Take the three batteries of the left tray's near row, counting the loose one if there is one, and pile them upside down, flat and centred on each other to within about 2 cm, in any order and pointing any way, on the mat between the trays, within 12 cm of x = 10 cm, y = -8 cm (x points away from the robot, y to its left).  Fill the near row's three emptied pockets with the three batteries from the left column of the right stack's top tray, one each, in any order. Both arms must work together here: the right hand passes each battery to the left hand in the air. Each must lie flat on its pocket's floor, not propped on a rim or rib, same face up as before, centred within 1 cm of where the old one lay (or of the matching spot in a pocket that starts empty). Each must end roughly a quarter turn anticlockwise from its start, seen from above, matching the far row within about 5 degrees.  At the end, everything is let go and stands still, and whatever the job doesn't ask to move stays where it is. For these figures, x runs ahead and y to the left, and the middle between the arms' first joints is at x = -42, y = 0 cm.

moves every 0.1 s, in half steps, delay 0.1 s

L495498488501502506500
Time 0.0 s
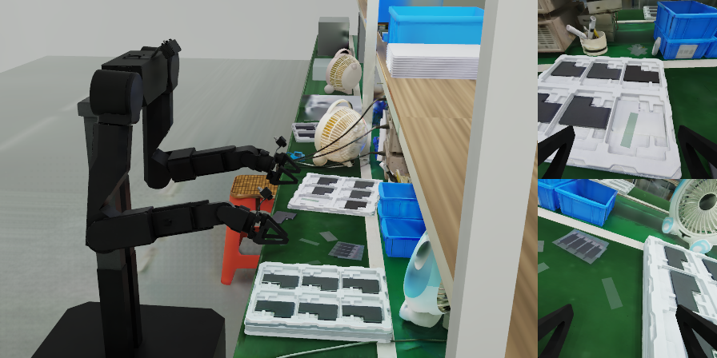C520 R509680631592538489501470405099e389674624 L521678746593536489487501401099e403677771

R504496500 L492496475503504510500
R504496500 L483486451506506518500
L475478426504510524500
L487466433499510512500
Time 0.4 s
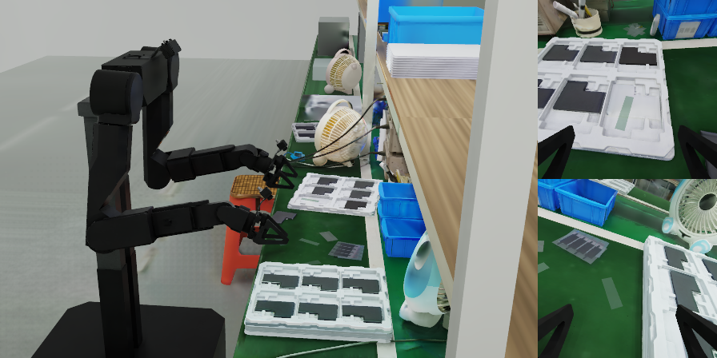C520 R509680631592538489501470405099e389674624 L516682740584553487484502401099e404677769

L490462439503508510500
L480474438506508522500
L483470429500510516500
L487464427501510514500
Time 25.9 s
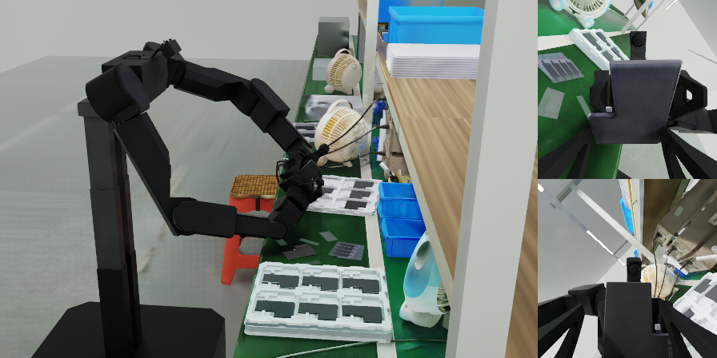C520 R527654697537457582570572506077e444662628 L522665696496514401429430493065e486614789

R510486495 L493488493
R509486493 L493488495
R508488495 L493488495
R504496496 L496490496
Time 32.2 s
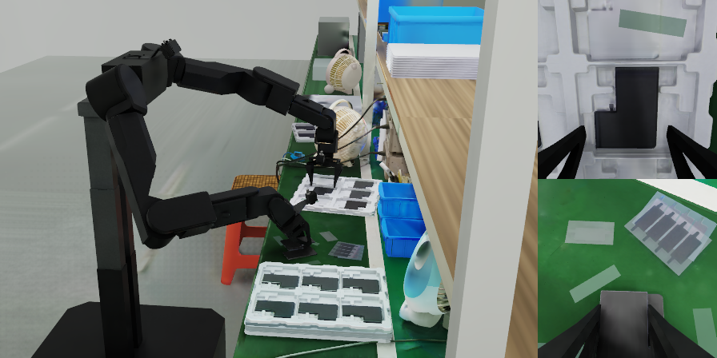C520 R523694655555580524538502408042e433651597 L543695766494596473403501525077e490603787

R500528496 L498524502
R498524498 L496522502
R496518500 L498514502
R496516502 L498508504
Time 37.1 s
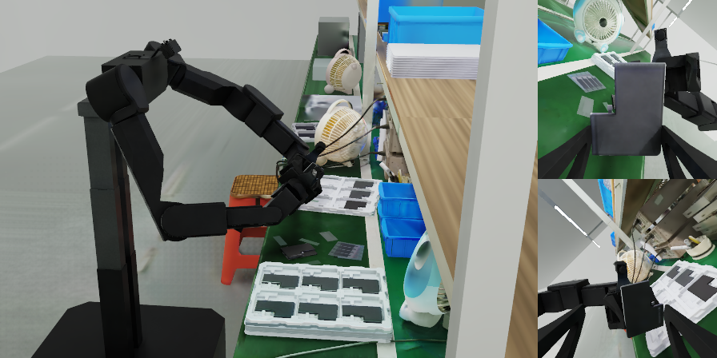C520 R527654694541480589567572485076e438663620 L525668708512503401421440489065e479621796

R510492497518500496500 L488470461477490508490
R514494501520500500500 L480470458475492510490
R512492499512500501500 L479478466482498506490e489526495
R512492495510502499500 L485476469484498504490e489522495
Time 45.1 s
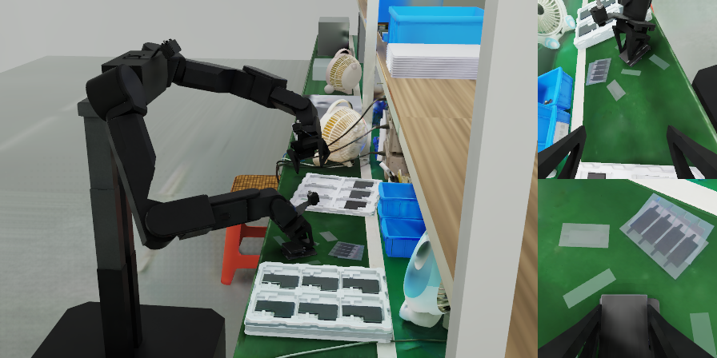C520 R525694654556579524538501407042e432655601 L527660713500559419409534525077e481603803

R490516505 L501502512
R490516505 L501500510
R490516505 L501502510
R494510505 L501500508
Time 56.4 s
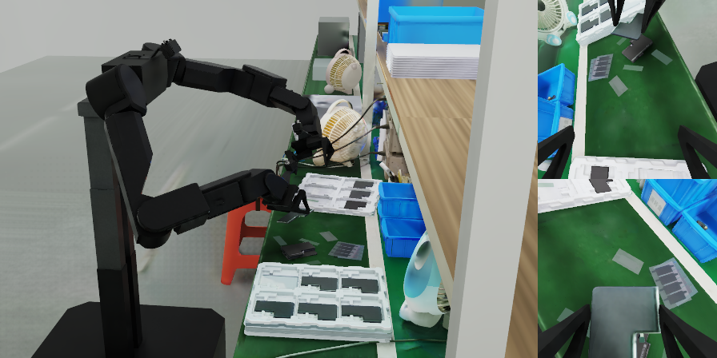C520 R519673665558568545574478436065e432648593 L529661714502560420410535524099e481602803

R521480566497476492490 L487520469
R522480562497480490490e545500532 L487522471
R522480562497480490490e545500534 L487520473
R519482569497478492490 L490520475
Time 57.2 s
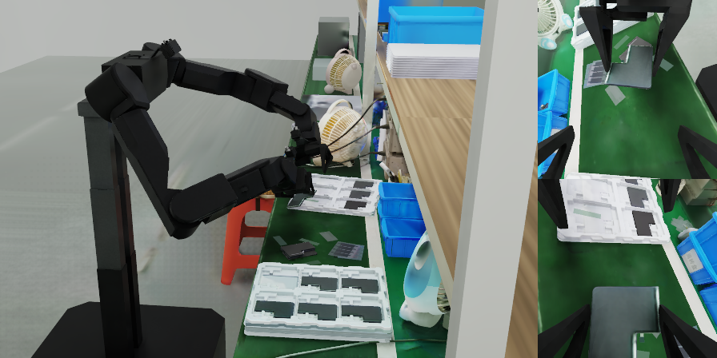C520 R523671690547566559588470463065e448647605 L526664707501559419410535525099e483605799

R515484535497488494490 L497516486
R516482525499492494490 L499516488
R516484519500494496490 L499516488
R513486515498494496490 L499516490
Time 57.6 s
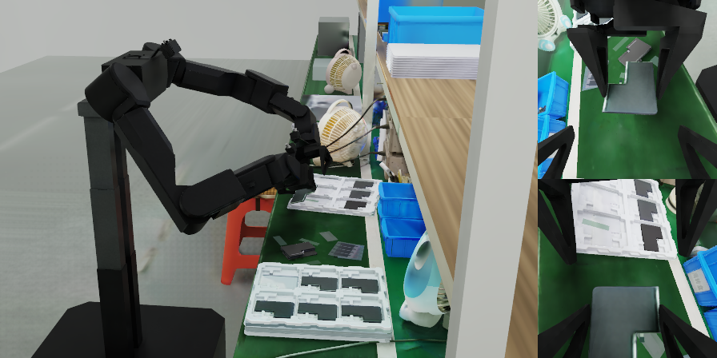C520 R524670696544566562590469469065e452646608 L526665705500559419410535525099e484606798

R513484515500494496490 L499516492
R513482515499494494490 L499516492
R513482513499496494490 L499516490
R512482515500496496490 L499516490
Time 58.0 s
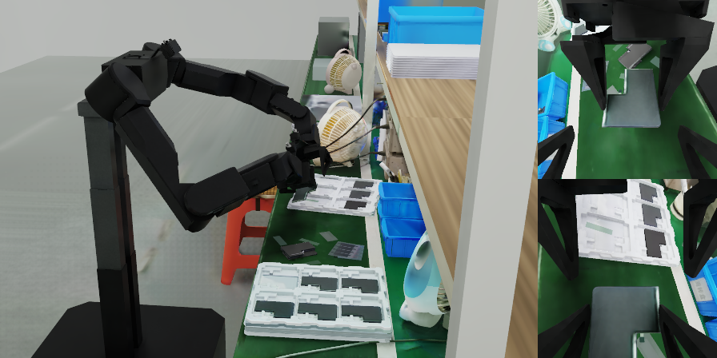C520 R524670699542566563591468473065e455645610 L526665704500559419410535525099e484606798

R511482513 L499514492
R511484505 L499514494
R510484499 L500512496
R510486497 L499512494
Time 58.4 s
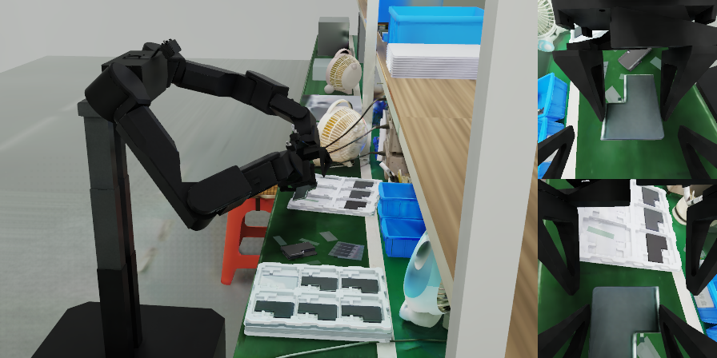C520 R524670701541566563591468474065e456645611 L526666704500559419410535525099e484607797

R510484497 L499512494
R510486497 L500510496
R508488497 L500506498
R506494497
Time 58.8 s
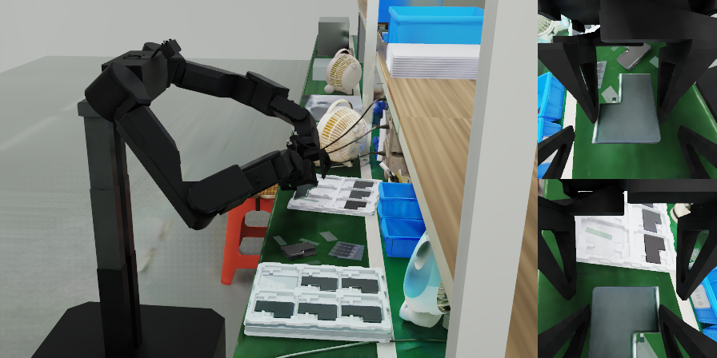C520 R525668701542565563591467474065e456644611 L526667704500559420409534525099e484607797

R502498498
R502498498
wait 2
L501492508
L500486516
L503478536500496500500
L505472548500492502500
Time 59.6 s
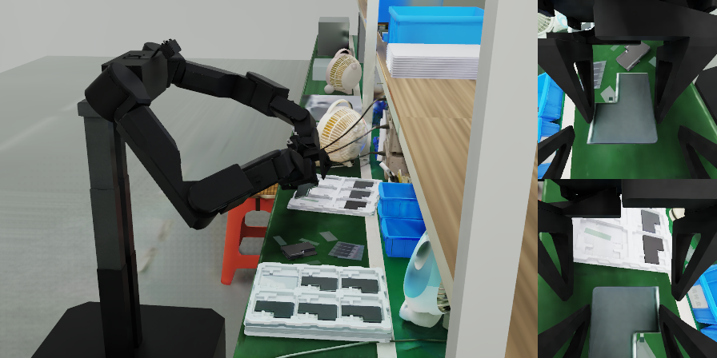C520 R526668701542565563591466474065e457644611 L525667704499559419409533525099e483607798

L506484558505480506500
L505494550509474507500
L500502536509472509500
L493512531509470513500
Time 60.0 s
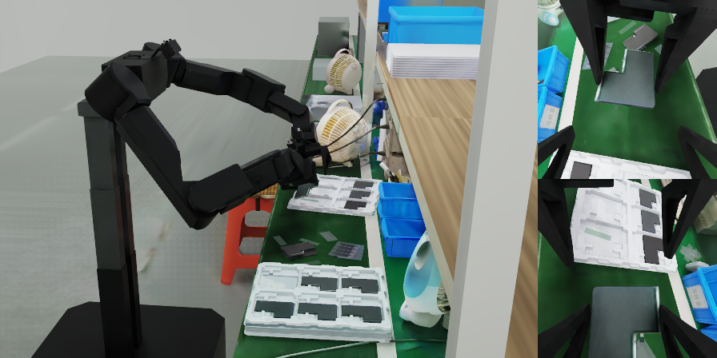C520 R526668701542565563591466474065e457644611 L528667714510564424404525509099e480606804

L491520533509468513500
L493518535509468513500
L493516535509468513460
L497514532509468513460e474518525
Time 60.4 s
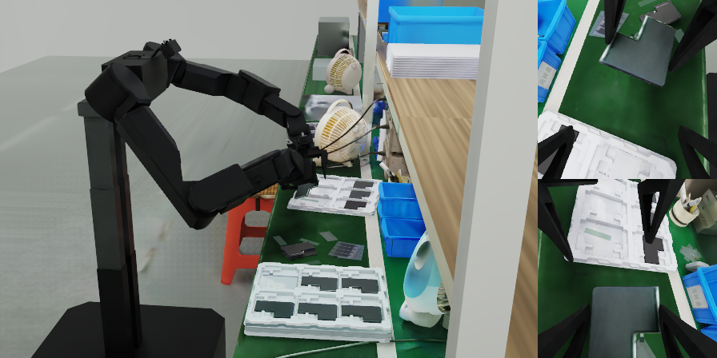C520 R526668701542565563591466474065e457644611 L529673720521572434402514485087e476609808

L493512531507468513460e474520523
L495512531507468513470
L495512533509468513487
L499512532509468511500
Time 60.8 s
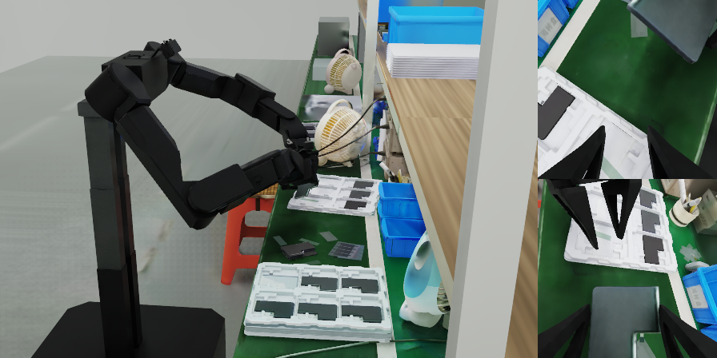C520 R526668701542565563591466474065e457644611 L529679727528580447408506461035e473612810

L495512531509468511500
L495514531509468513500
L495510529507468513500
L499510528507468513500
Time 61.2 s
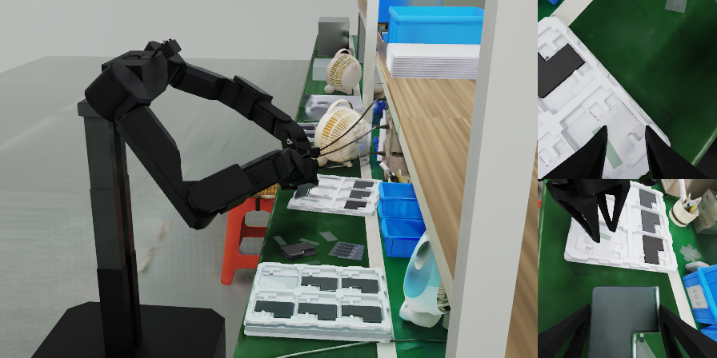C520 R526668701542565563591466474065e457644611 L530684734531587461421501439036e471615811

L496506522507468513500
L498504518509468513500
L497500512507470511500e497520492
L498498502507470511500e501524486
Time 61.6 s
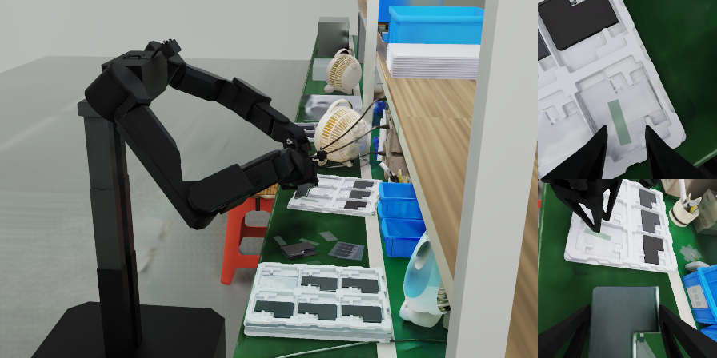C520 R526668701542565563591466474065e457644611 L530688743528594480443499418036e471617810

L496502500505470512500
L500502502505474510500
L502510504505480508500
L504520502503488506500
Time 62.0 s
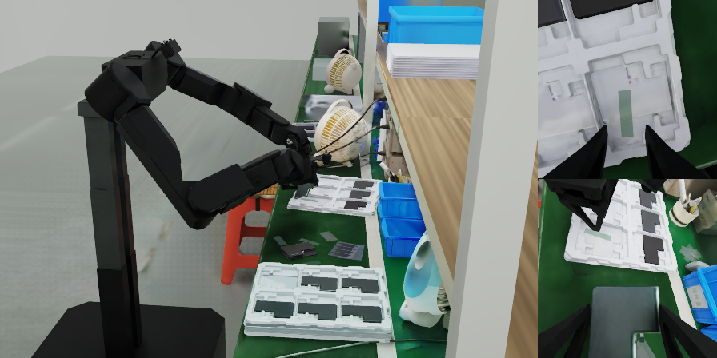C520 R526668701542565563591466474065e457644611 L530690744525596489458500409036e472621807

L502518502500492504500
L503518506
L504516504
L506516501
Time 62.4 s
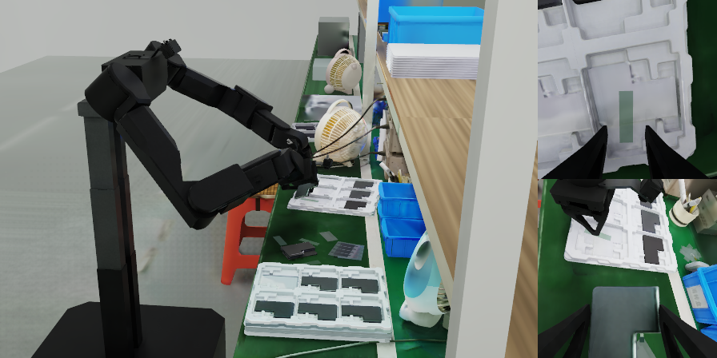C520 R526668701542565563591466474065e457644611 L530694744523597490460500408036e472623805

L504514500
L504512500
L504514502
L504514500
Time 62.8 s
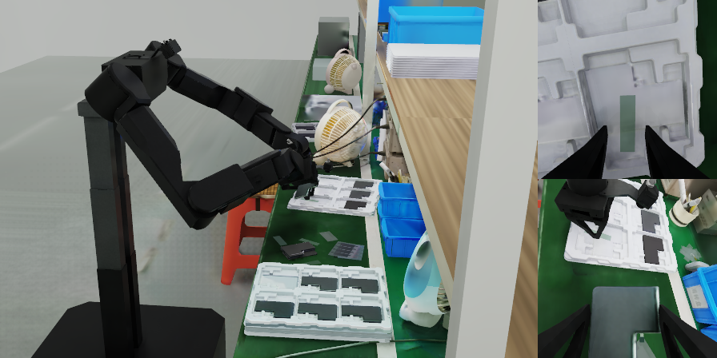C520 R526668701542565563591466474065e457644611 L530697744523597490461500408036e472624805

L504508500
L504502500
L504498500
L504496500
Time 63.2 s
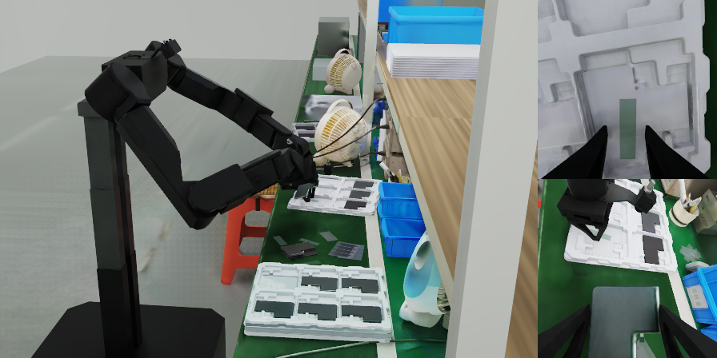C520 R526668701542565563591466474065e457644611 L531698744523597489461499408036e472624804

L504496500
L504496500
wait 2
L502502500
L500504500
L500506500500500500472
L498506500500500500472
L500504500500500500485
L496504502
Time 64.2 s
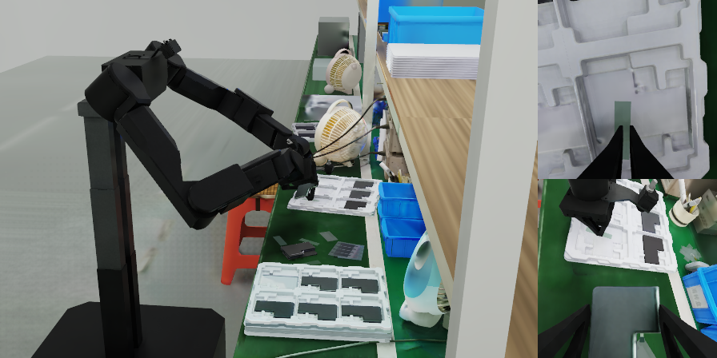C520 R526668701542565563591466474065e457644611 L531698744524596488460499408004e472625804

L500496504
L507490505500500498500
L509482505500506496500
L507478507500512496500
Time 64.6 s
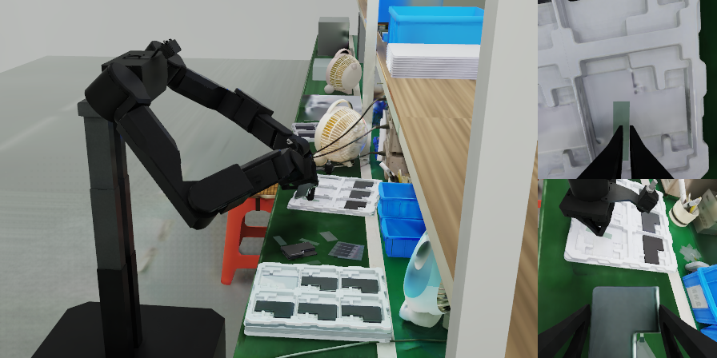C520 R526668701542565563591466474065e457644611 L531698742524596487457498410006e473624804

L501482506502524498500
L499484512504532500500
L500488516504536500500
L502494520504536498500
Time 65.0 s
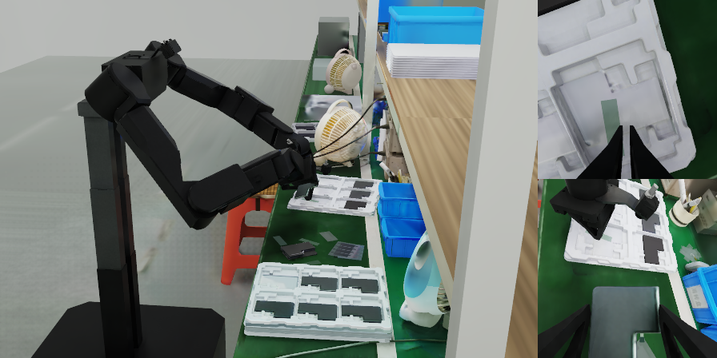C520 R526668701542565563591466474065e457644611 L529696740519596481438496422006e473622805

L505498526506534497500
L507496527506534497500
L511494527504534498500
L513492527504534498500
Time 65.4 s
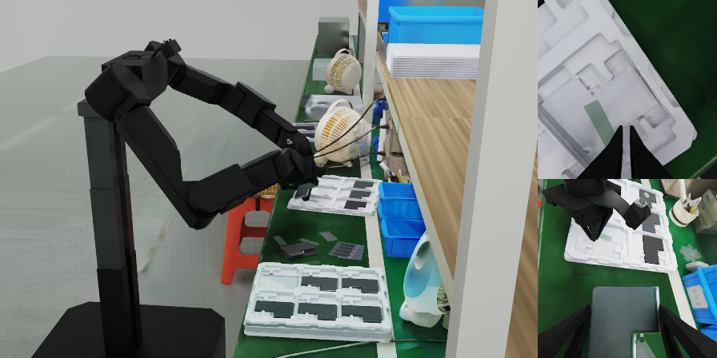C520 R526668701542565563591466474065e457644611 L527697740513596475418496443006e474618805

L513494529506534495500e504484502
L513496527506534495500e506486499
L510496517502534498500
L514492517502534498500
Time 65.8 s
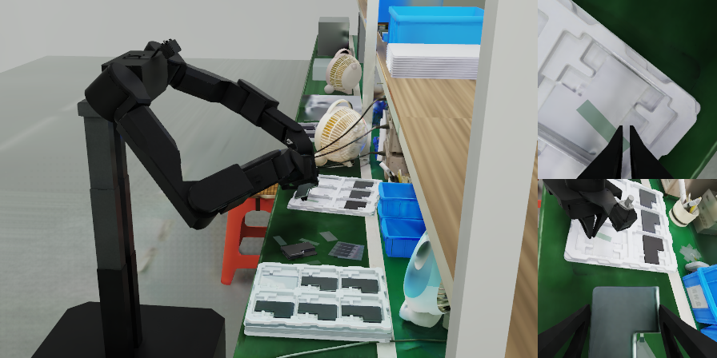C520 R526668701542565563591466474065e457644611 L526697743507596474405498468006e476616805

L513494513502536498500
L511498505502538498500
L508498503502536498500
L511494505502536496500
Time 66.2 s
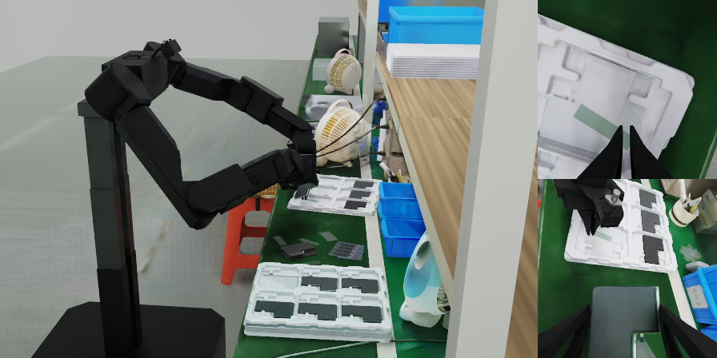C520 R526668701542565563591466474065e457644611 L526698744500596472400499496006e479613801

L509496507502536498500
L507498507502534498500
L507502505504526498500
L503504506504518500500
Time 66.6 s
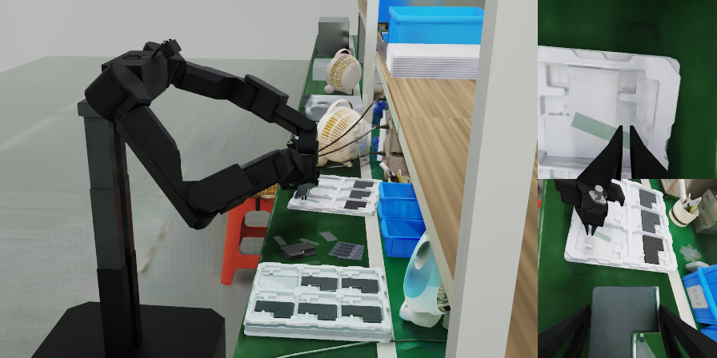C520 R526668701542565563591466474065e457644611 L526698744494596473402500520006e483611798

L503504506502510500500
L503502506e498506500
L503500506e496506502
L504500504
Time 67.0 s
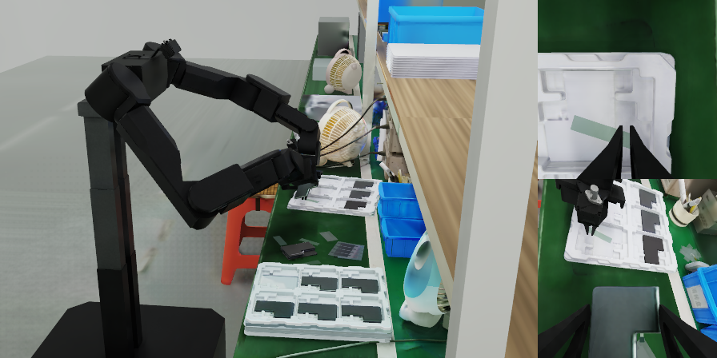C520 R526668701542565563591466474065e457644611 L526698744493596474403500525006e484610796

hold
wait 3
L500496502
L500488502
L500482500502490500526
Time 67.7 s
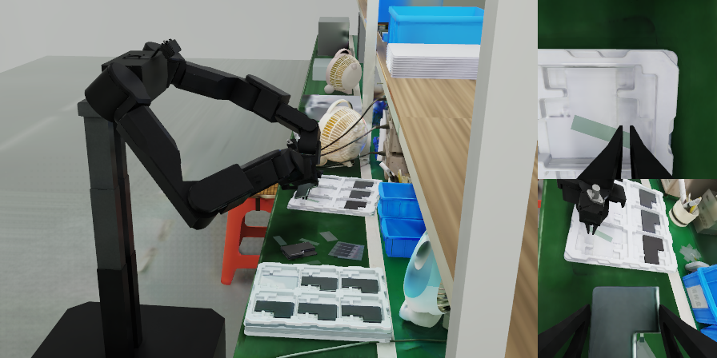C520 R526668701542565563591466474065e457644611 L526698745493597475403500525006e483610797

L502474498502482500526
L504478498502474500515
L500486504502466502500
L497494506504464502500
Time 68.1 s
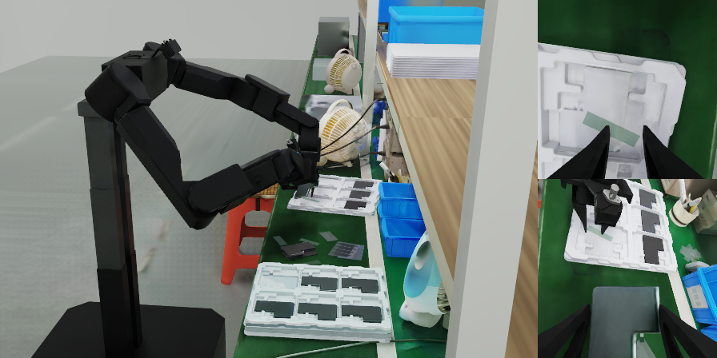C520 R526668701542565563591466474065e457644611 L528695744498597477400498500031e482611799

L494494501504464502500
L494492497504466502500
L495488494502466500500
L495488494502464500500
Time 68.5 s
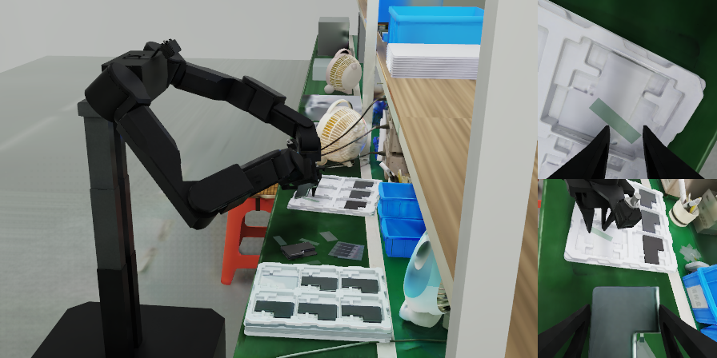C520 R526668701542565563591466474065e457644611 L530695744503598481403498475031e480613801

L493488495502464502500
L493488495502466502500
L495488490500466502500e483522512
L495488492500464502500e483524510
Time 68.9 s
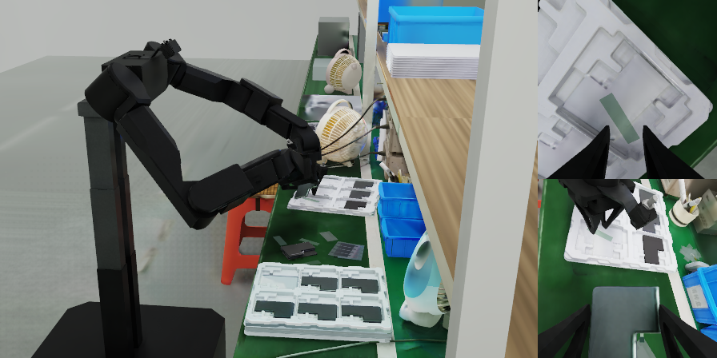C520 R526668701542565563591466474065e457644611 L530694744506599487414499449031e478616803

L495490490500464502500
L495488486502466502500
L498484484500466500500
L496494480498474500500
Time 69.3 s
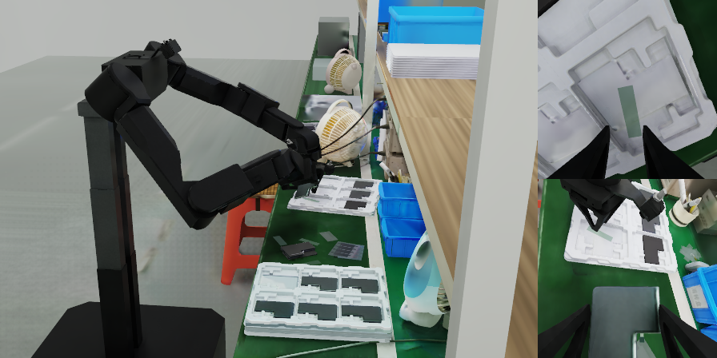C520 R526668701542565563591466474065e457644611 L531693747509599494434501425031e476620803

L493502475498480500500
L493510475498490502500
L494512478
L499512486
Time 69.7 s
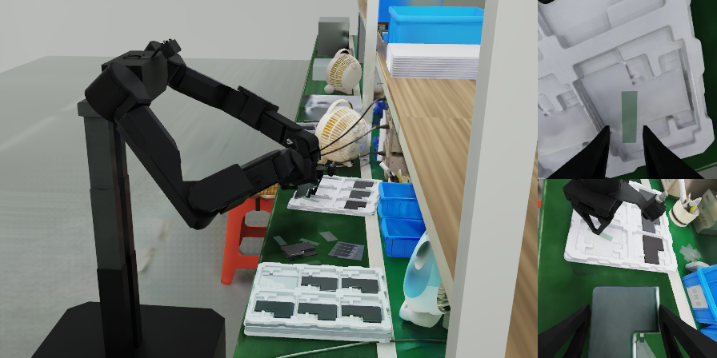C520 R526668701542565563591466474065e457644611 L531695744508599494441500419031e476622801

L502514498500498500500
L502516500
L500516498
L500512496
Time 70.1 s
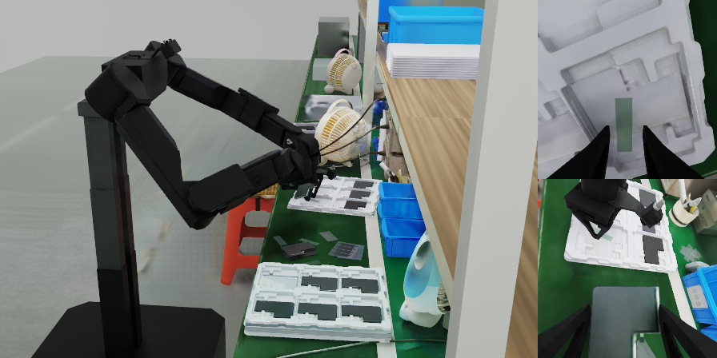C520 R526668701542565563591466474065e457644611 L531698744508599494443500418031e476623800

L500506498
hold
hold
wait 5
L502502498500500500483
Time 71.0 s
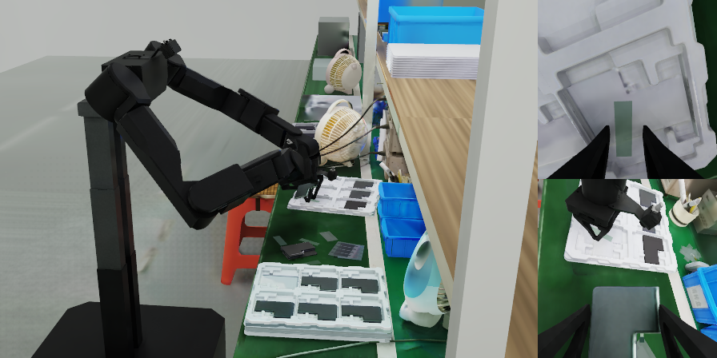C520 R526668701542565563591466474065e457644611 L531699744508599494443500418031e476624800

L502502498500500500483
L497504494498500500491
L493504495
L493504495
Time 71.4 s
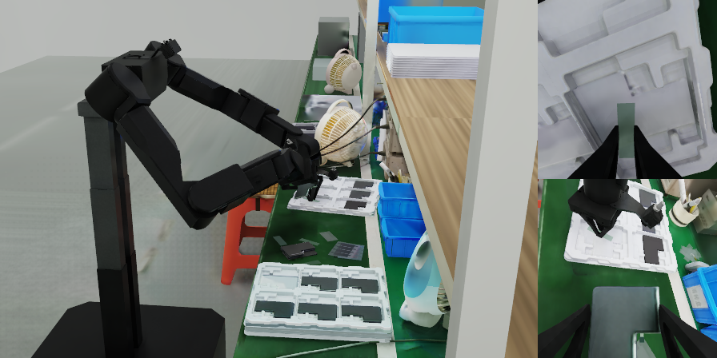C520 R526668701542565563591466474065e457644611 L532699744509599494443500418014e476624800

L494504497
L494504497
L494502497
L494502497
L494502497
L494504499
L496504498
L496504498
L496504498
L494502497
L494502497
L496504498
L496502498
L496502498
L500498500
L504492502500500498500
L506486501500506498500
L506480503498510496500
L504482504500522498500
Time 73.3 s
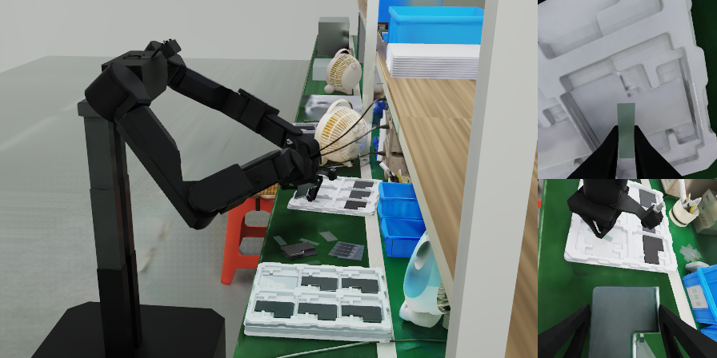C520 R526668701542565563591466474065e457644611 L532699743509599492440499420015e476623800

L501482508502532498500
L503486514504534498500
L506488522506534497500
L511488529506534497500
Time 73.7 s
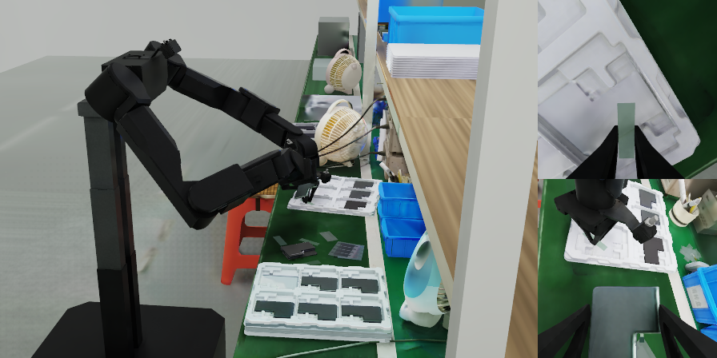C520 R526668701542565563591466474065e457644611 L527698739504599488420496440015e477621800

L513488529506534497500
L515488531506534495500
L515490531506534495500
L517490530506534495500
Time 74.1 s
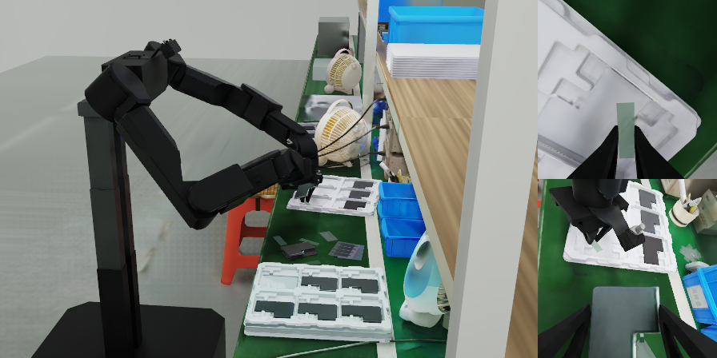C520 R526668701542565563591466474065e457644611 L526698740501599487405497470015e479618799

L515490529506534495500
L515490527506534495500
L514490523504534496500
L514492519504536496500
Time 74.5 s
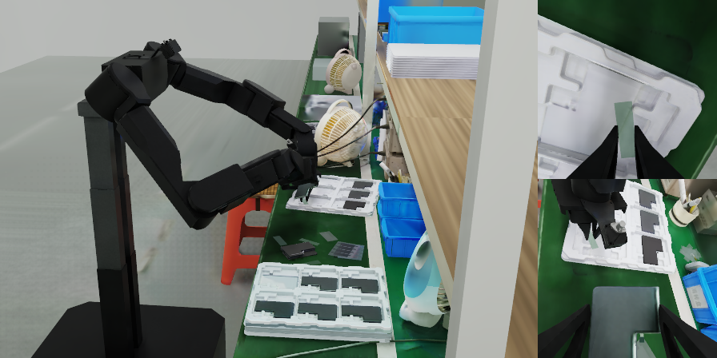C520 R526668701542565563591466474065e457644611 L525699742499599487400498493015e481615798

L516492517504536496500
L513494515504532498500
L510496515504528498500e507494491
L508498515504516498500e502498498
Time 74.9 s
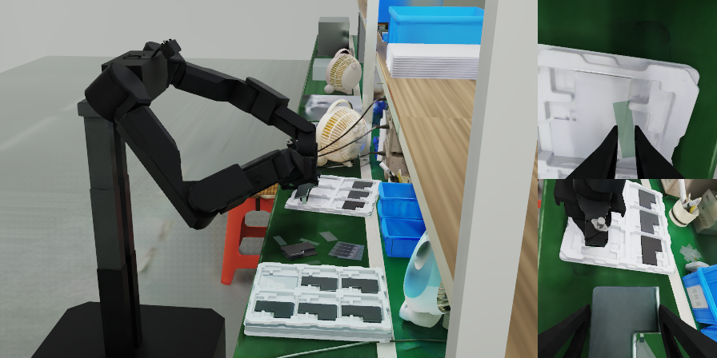C520 R526668701542565563591466474065e457644611 L526699743497599488402500520016e483613795

L505500512502504498500
L507500513
L505498512
L505498512
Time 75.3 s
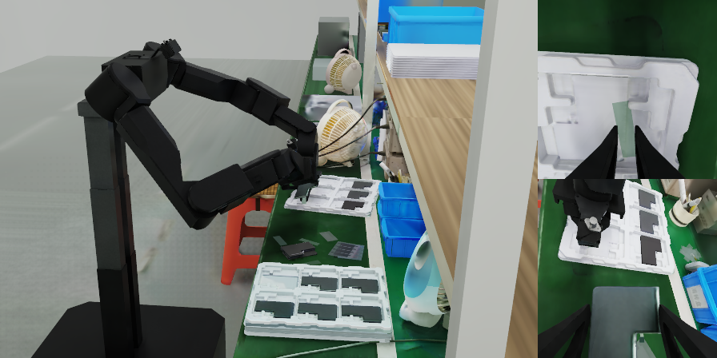C520 R526668701542565563591466474065e457644611 L526699743497599488403500522016e484613795

L505500512
L505498512
L505498514
L505498512
L505500514
L505498512
L505498512
L505498512
L505500512
L505498512
L505498514502500500500
L507496513502502500500
L508494515502504498500
L510490515504506498500
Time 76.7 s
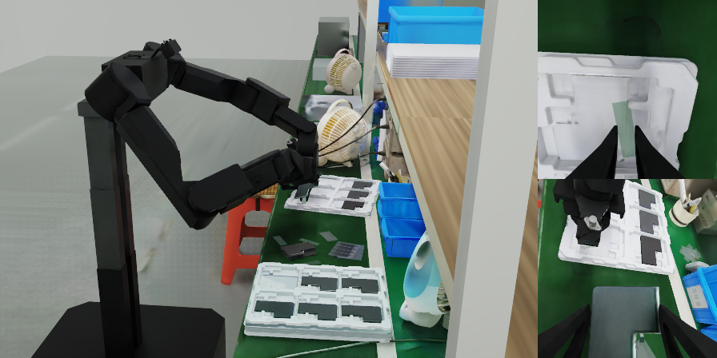C520 R526668701542565563591466474065e457644611 L526699743497599487403500525016e484613795

L510490515
L509490513
L511490513
L511490513
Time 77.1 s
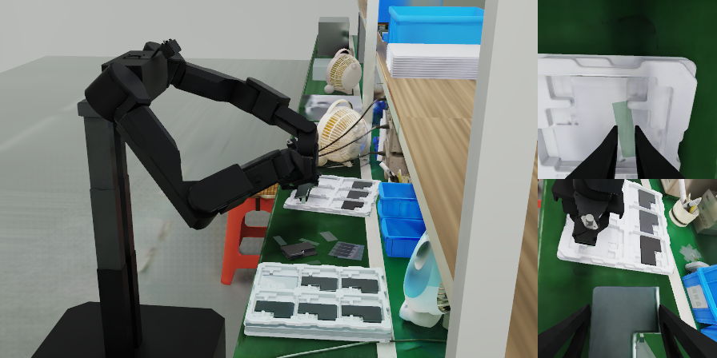C520 R526668701542565563591466474065e457644611 L525699743496599488403500526016e484612795

L511490513
L511490513
L511492511
L507494511
L507496507
L507496505
